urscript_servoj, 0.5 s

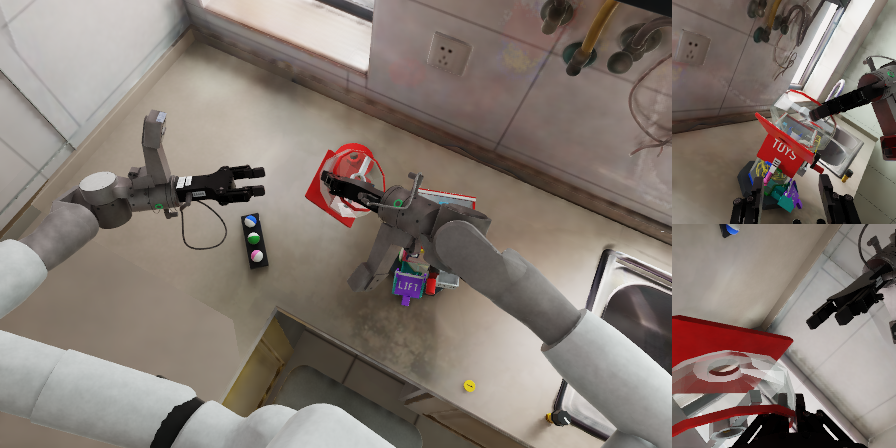R joints 106 17 -94 -88 -24 -23 19, 431 218 356, 23 87 -44, -53 49 69, 6. L joints -27 115 57 -105 -119 -7 -66, 383 338 315, 58 -81 0, -72 -51 47, 52. Camera 99 26 1024, 36 19 -91, 47 -88 0
servoj([1.8458, 0.2979, -1.6335, -1.5442, -0.4254, -0.3971, 0.3397]) # right
rq_move(234) # right
servoj([-0.4719, 2.0052, 1.0030, -1.8298, -2.0727, -0.1185, -1.1460]) # left
rq_move(65) # left

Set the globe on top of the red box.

servoj([1.9591, 0.0765, -1.7292, -1.2686, -0.4686, -0.8456, 0.4735]) # right
rq_move(255) # right
servoj([-0.5577, 1.9839, 1.0498, -1.8309, -2.0425, -0.0865, -1.1302]) # left
rq_move(64) # left
